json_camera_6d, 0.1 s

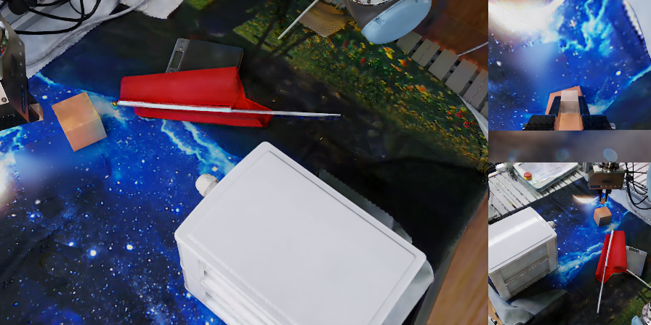R -329 -82 808, 14 45 88, -22 -85 47, 19. Camera 754, 4 -49 -87
{"arm": {"position": [-0.329, -0.082, 0.808], "rotation": [-0.966, 0.258, 0.022, -0.217, -0.853, 0.474], "gripper": 0.019}}

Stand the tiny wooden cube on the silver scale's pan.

{"arm": {"position": [-0.329, -0.087, 0.801], "rotation": [-0.976, 0.213, 0.046, -0.165, -0.861, 0.481], "gripper": 0.005}}
